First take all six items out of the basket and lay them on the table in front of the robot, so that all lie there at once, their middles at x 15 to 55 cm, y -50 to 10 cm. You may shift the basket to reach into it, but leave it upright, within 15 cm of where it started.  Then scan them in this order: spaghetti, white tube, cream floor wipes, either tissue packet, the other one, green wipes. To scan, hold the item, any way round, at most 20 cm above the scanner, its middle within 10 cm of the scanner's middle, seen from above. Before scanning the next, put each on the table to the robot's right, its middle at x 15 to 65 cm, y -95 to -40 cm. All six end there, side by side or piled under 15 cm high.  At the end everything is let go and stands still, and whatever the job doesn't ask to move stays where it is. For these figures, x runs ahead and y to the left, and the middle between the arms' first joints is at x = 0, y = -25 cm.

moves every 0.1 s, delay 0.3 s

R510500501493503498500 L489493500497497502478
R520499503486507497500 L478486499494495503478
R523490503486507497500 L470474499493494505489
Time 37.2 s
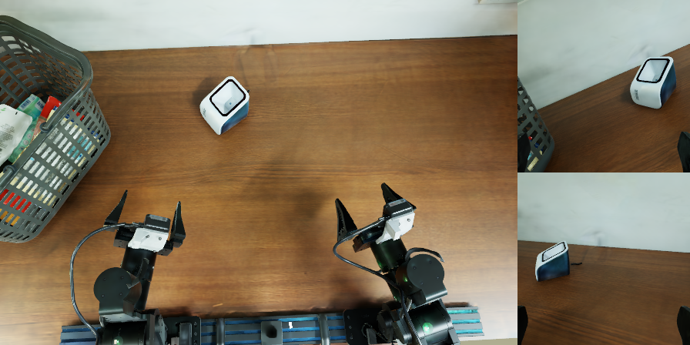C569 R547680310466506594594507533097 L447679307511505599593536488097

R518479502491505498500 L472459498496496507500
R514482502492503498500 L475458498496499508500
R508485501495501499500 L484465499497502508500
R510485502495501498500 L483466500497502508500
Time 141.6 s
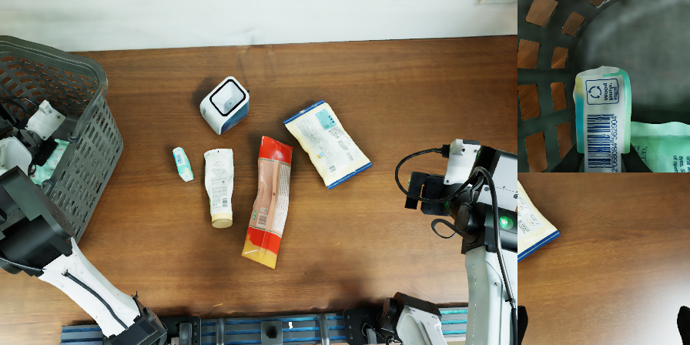C569 R584679313510583554599496488097 L364716356475584549579547460018

L508408502511495503490
L501410511514496507490
L493420519516497509490
L495431515514498508490
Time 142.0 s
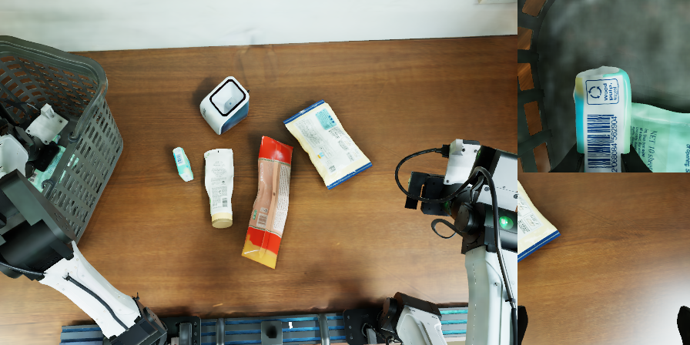C569 R584679313510583554599496488097 L370713349481590539583536458018

L501435508511499507490
L500436510512500508490
L496436514514500509490
L493443514514500508490
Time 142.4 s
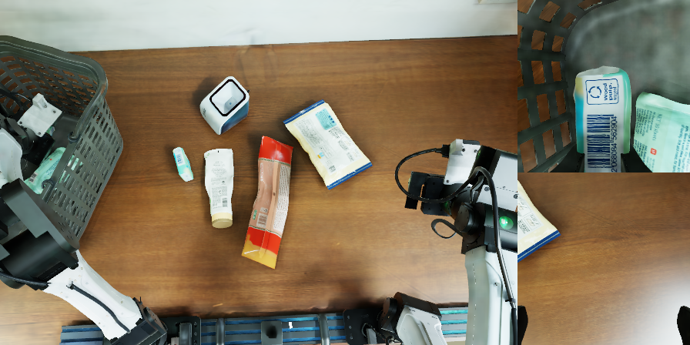C569 R584679313510583554599496488097 L371704349480589541584537461017

L493449513512500508490
L493449513512500508490
L493449513512500508490
L494454512511500507490
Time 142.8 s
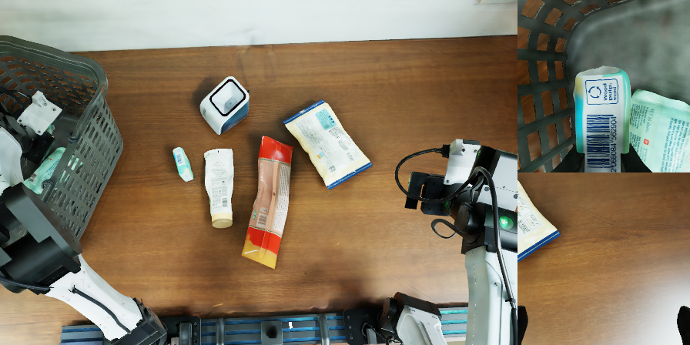C569 R584679313510583554599496488097 L372701349479588542584539461017

L497467509508500505490
L499485505504501502490
hold
L500504501
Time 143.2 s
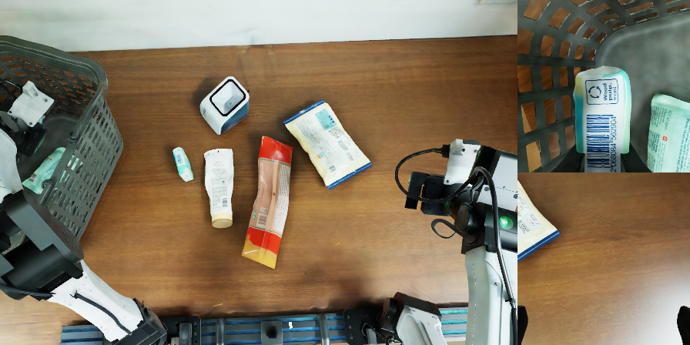C569 R584679313510583554599496488097 L370689352473582550581548466017

L500504501
L500504501
L500503500
L500503500
L500504500
L500503500
L500503500
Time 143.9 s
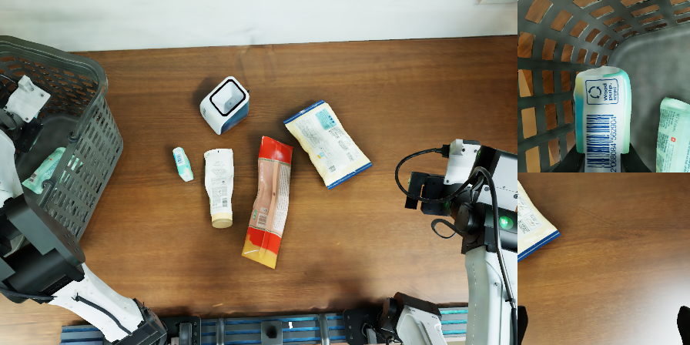C569 R584679313510583554599496488097 L370688352473582551581548466017

L499503500
L505493495500498499490
L511482491500496498490
L522464484500492496490
L530442480502489496490
L533423479505487498490
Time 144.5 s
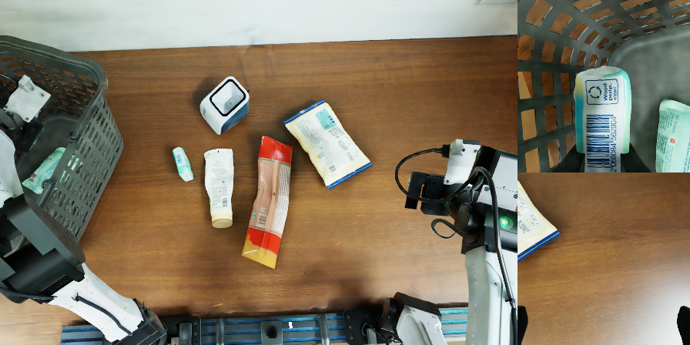C569 R584679313510583554599496488097 L371689351474583550582546465017

L532419477507485499490
L532427474506483498490
L533435472504482496490
L536441471503481495490
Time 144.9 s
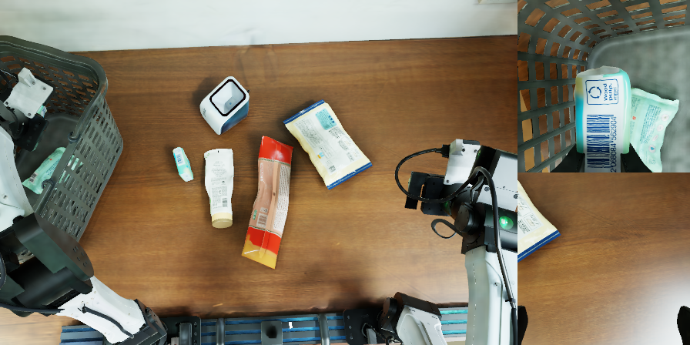C569 R584679313510583554599496488097 L384668344476585547588540473017

L538442470504480495490
L536453471504481496490
L532462473505481497490
L529472473503482497490
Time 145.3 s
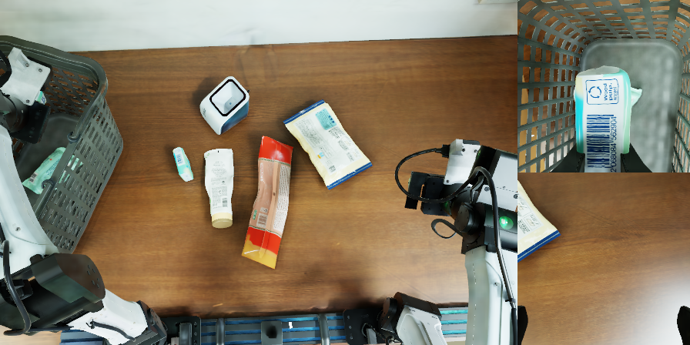C569 R584679313510583554599496488097 L397653337477587544593533483017

L530483472502482496490
L530489472503482496490
L531493470503483496490
L531505467500482495490
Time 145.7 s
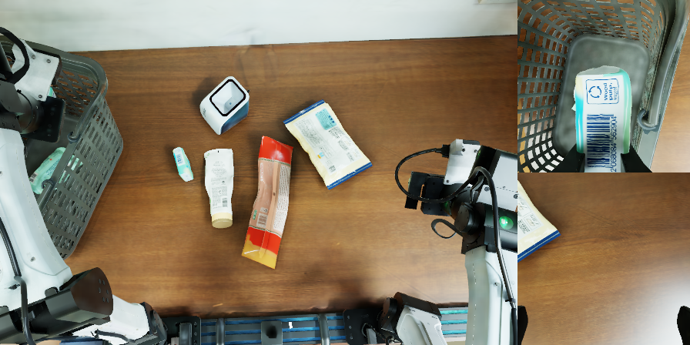C569 R584679313510583554599496488097 L411643330476587543596528497017

L530515469498482495490
L528521470498482495490
L525526471498481496490
L522529471498481496490
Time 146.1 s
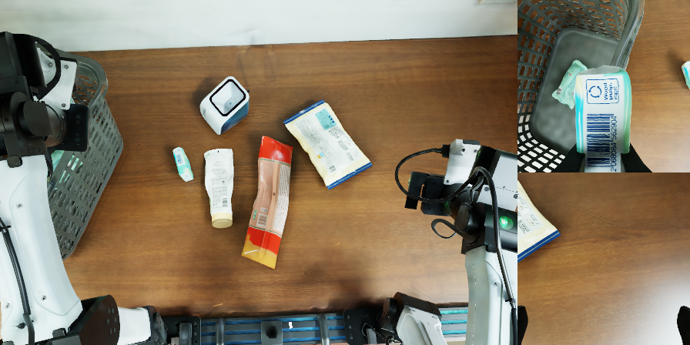C569 R584679313510583554599496488097 L422641323476587544597523507017

L520530474499481496490
L517533477499481497490
L516535477499482497490
L514536478499482498490
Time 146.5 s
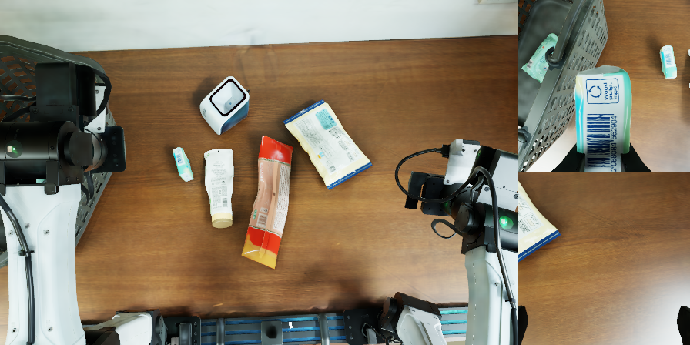C569 R584679313510583554599496488097 L434651315478590538597516519017

L513537478500483498490
L512538479500483498490
L511539479499483499490
L510540481499484499490
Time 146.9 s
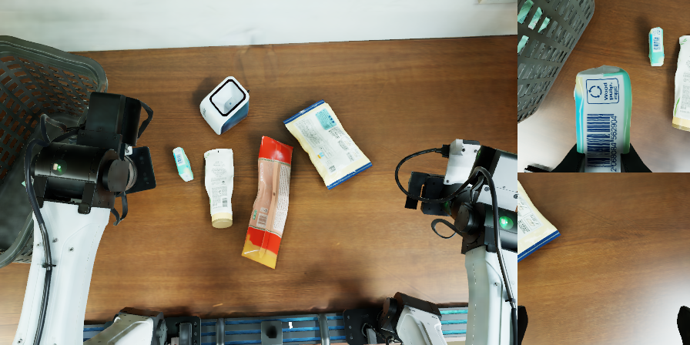C569 R584679313510583554599496488097 L442662310479591535595510530017

L509541481499484499490
L508541481500484499490
L507541481500485500490
L506542482500485500490
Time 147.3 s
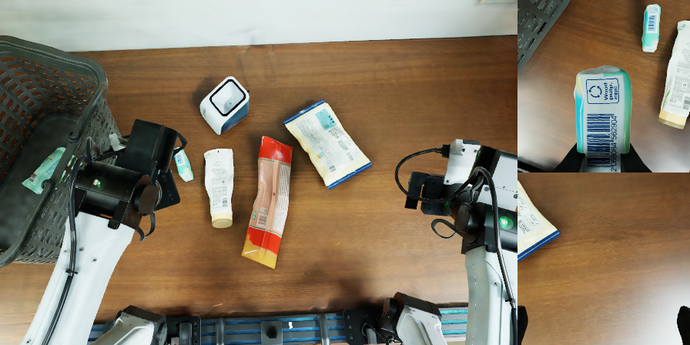C569 R584679313510583554599496488097 L448673306480593531592507539017

L505543482499486500490
L505543483499487501490
L504544483499487501490
L504544483499488501490
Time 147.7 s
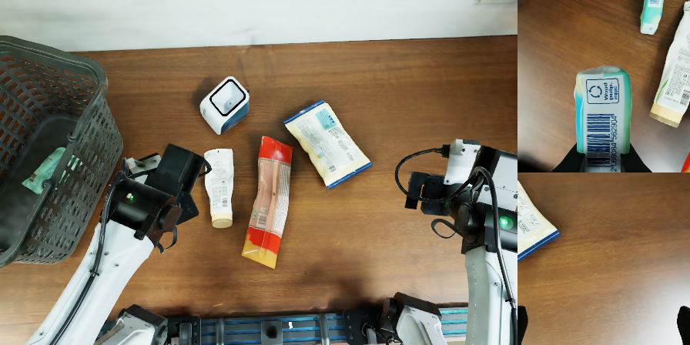C569 R584679313510583554599496488097 L455687301482594529587502549017

L502546484498488501490
L501548485498489502490
L500548485497491502490
L496536485497493503490
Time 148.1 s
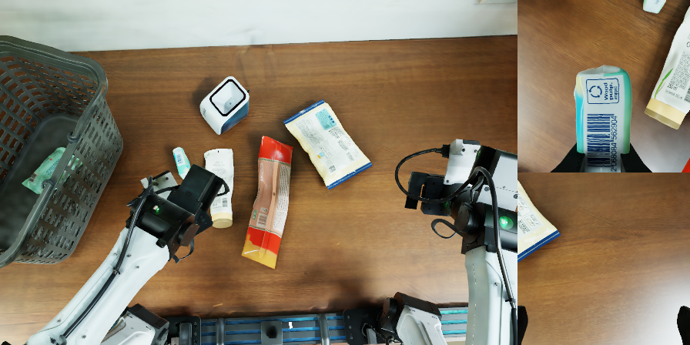C569 R584679313510583554599496488097 L459698299483594528583498555017

L494531486497494504490
L495530489498495504490
L494531488497496504490
L491524487497497505490
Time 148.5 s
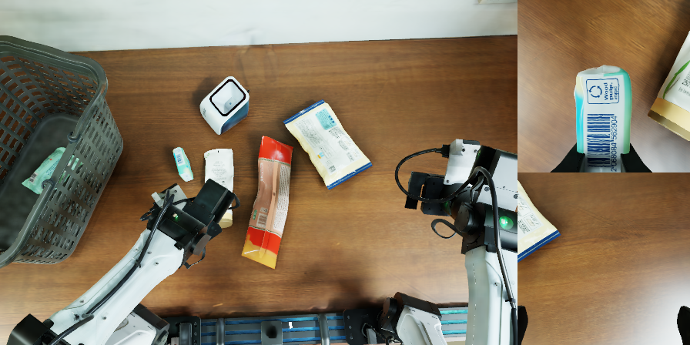C569 R584679313510583554599496488097 L462710298484595527579496561017

L490521488497498505490
L490520490498498505490
L489521489497498505490
L488519489497499505490
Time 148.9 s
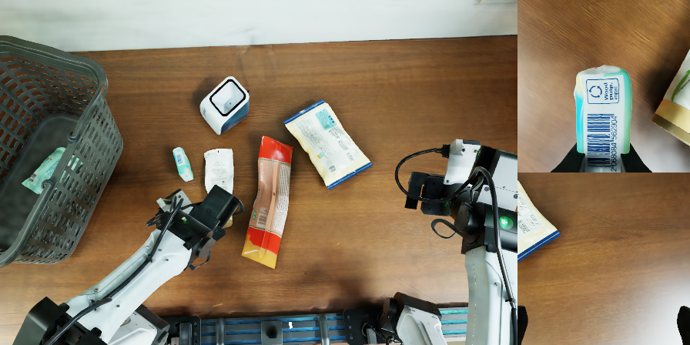C569 R584679313510583554599496488097 L463715298484595527578496562017

L488518489497499505490
L488518489497499505490
L488518489497499505490
L488516489497499505490
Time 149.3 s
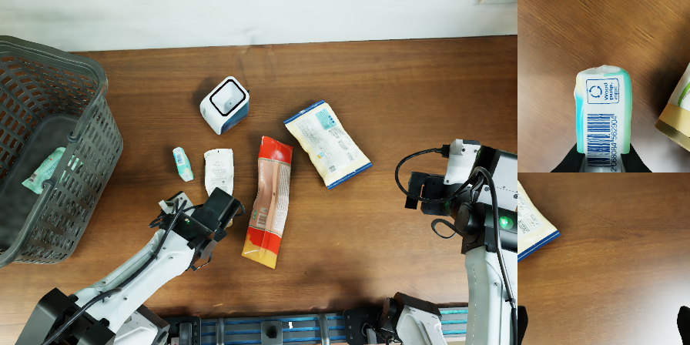C569 R584679313510583554599496488097 L463718298484595527578496562017

L488512488497499505490
L488510488497499505490
L488509489497499505490
L488509489497499505490
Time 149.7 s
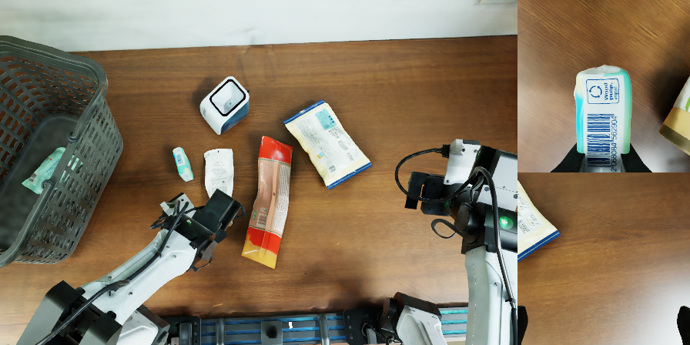C569 R584679313510583554599496488097 L463721298484595527578496562017

L488509489497499505490
L490507492498499505490
L493503496500499504528
L495501498501499503528
L497500499501499502521
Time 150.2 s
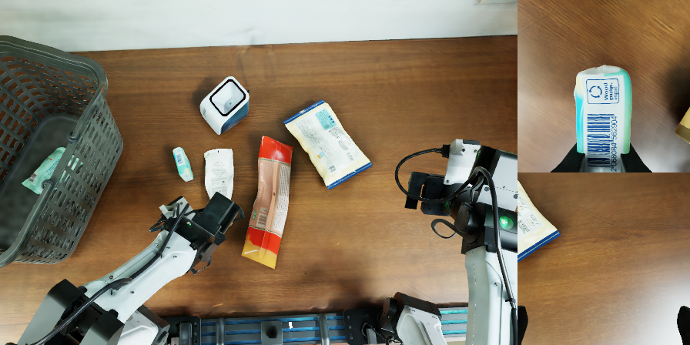C569 R584679313510583554599496488097 L461723295482595524578499562017

hold
hold
hold
hold
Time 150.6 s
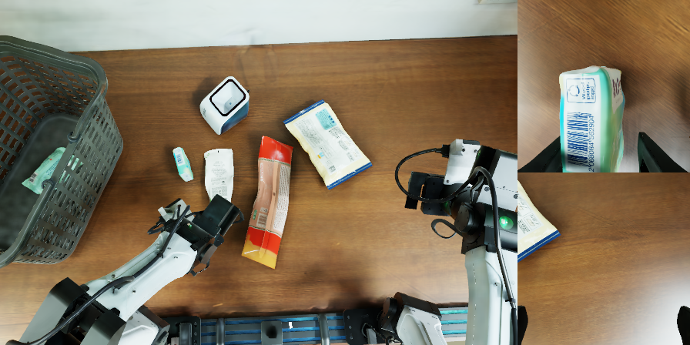C569 R584679313510583554599496488097 L460723295479595524577501563044

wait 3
L502488500
L504475500
L509454506
L515437516506500495500
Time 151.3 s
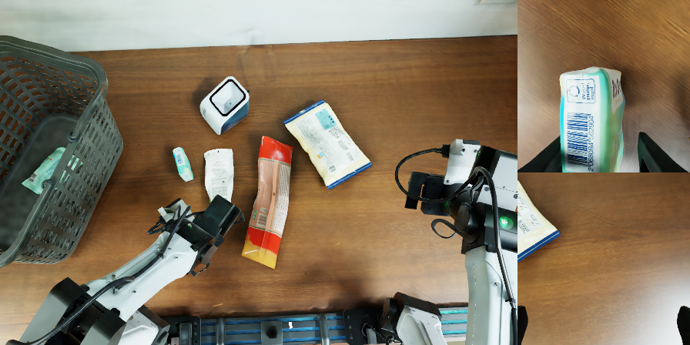C569 R584679313510583554599496488097 L459723294478595523577503563044

L511428519507502495500
L504425519507503497500
L495426520507505498500
L487427522507507499500
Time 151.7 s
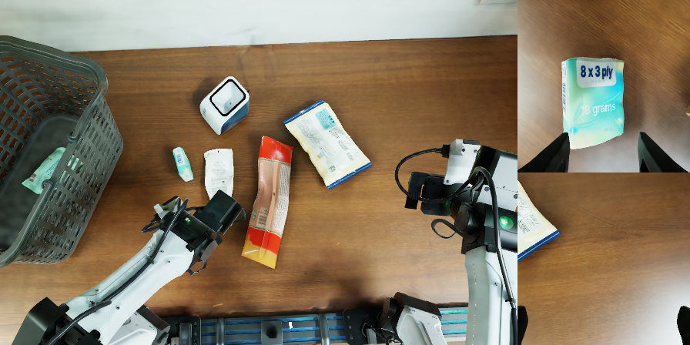C569 R584679313510583554599496488097 L459708293476595520578506563044

L477429523507509501540
L472431523507511502540
L466434522506514503527
L462436522506515504510
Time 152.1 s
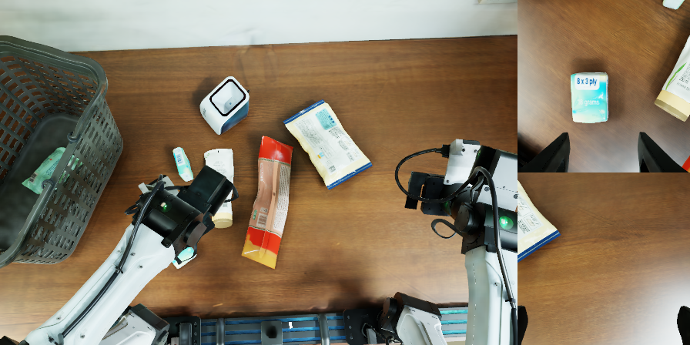C569 R584679313510583554599496488097 L456685297476594524580505560065

L458439521505517504505
L456443521504519504500
L454451522502521504500
L454456522500523504500
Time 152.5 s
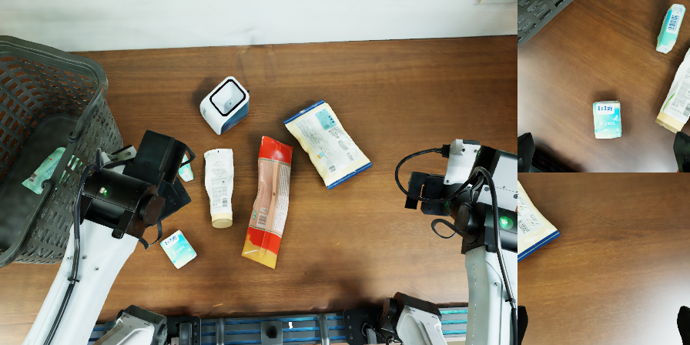C569 R584679313510583554599496488097 L440663304474591532584505554092

L459467520500523502500
L464474519501523501500
L470479518501521500500
L470482519502520500500
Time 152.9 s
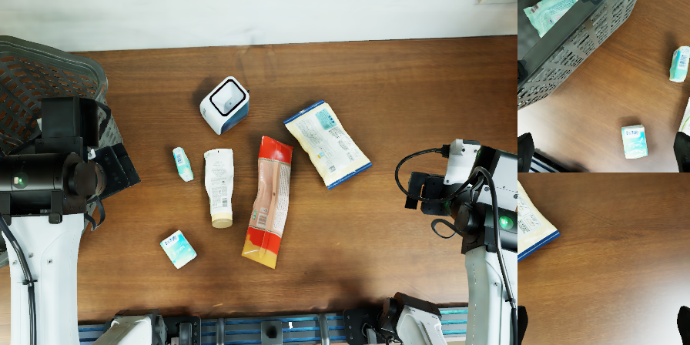C569 R584679313510583554599496488097 L422651309475590534589508544092

L468485519503520500500
L468487518503519499500
L467489519504519499500
L467492520504519499500
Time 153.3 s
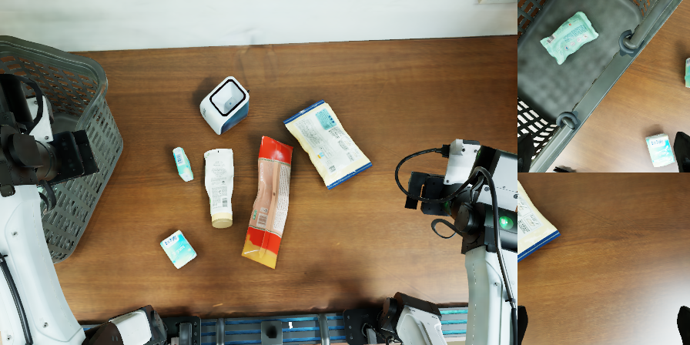C569 R584679313510583554599496488097 L411648313478591535594510534092

L467495519504519499500
L468500519503520499500
L468505519503521499500
L468508518503521499500
